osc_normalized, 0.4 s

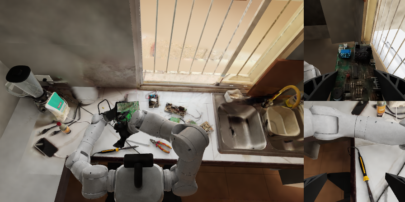R 239 143 268, -12 64 -76, 98 -7 -21, 89. L 447 88 276, 11 -82 57, 99 13 0, 65. Camera -82 -39 1280, 50 -3 -87, -2 -100 2

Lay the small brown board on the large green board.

[-0.009, 0.000, 0.020, 0.007, 0.008, 0.003, -1.00, 0.000, 0.000, 0.000, 0.000, 0.000, 0.000, 0.45]
